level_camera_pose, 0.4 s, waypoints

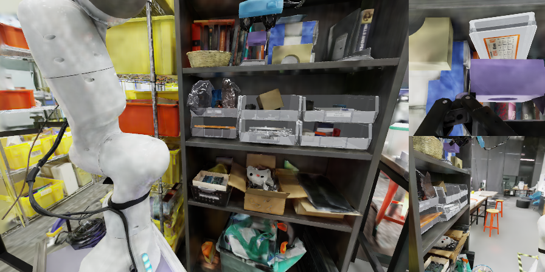R 228 -213 796, 24 63 74, -95 -1 31, 67. Camera 672, 0 28 96, 100 1 0
R557447449524563574405499531067

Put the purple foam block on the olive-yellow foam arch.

R574446448524562575405500531051
